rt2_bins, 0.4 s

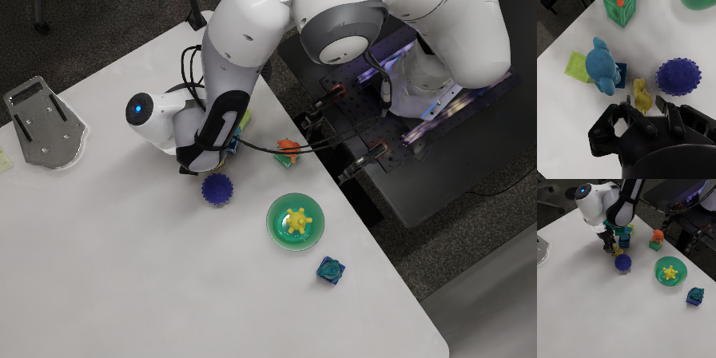R 527 -178 64, -17 16 -97, 68 73 0, 59. Camera 548 164 1212, -11 -16 -98, -83 56 0

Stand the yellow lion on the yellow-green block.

0 128 128 128 128 128 128 93
